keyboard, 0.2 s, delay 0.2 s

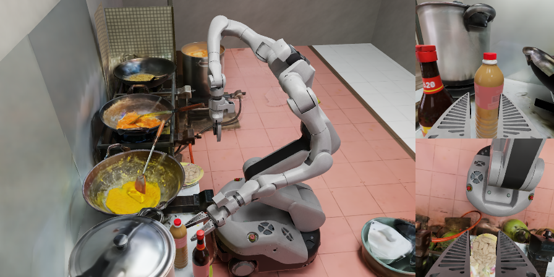R 52 1138 1688, 1 100 0, 25 0 -97, 59. L -77 1203 1054, -83 26 -50, -52 -1 86, 61. Camera 1382, 0 56 83, 100 0 0

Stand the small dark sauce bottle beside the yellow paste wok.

L> d25 r7 s6 z5
